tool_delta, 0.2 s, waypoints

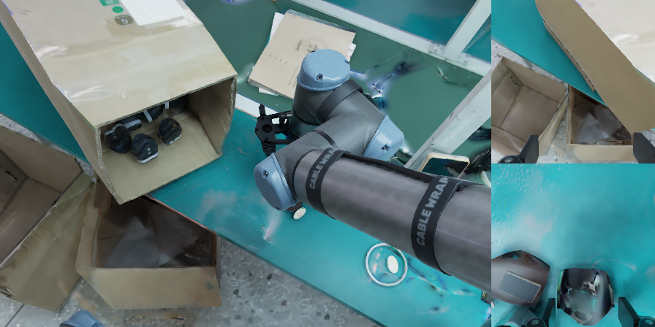R 132 734 380, 0 100 -4, -13 4 99, 61. L -393 336 247, -5 88 47, 100 2 6, 88. Camera 756, 2 88 47, 100 -3 0

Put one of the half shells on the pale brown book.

R500499505501499500460
